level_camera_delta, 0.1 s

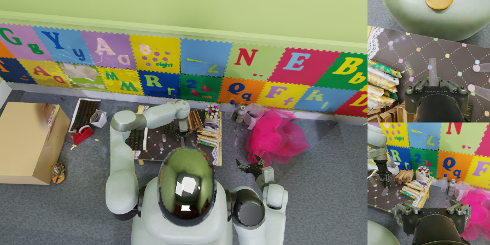R 349 1128 404, -19 58 79, 97 -1 24, 102. L 13 1318 573, 3 98 -22, -99 0 -13, 21. Camera 1342, 1 88 48, 100 -2 0

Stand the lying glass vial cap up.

L499484495519511501486
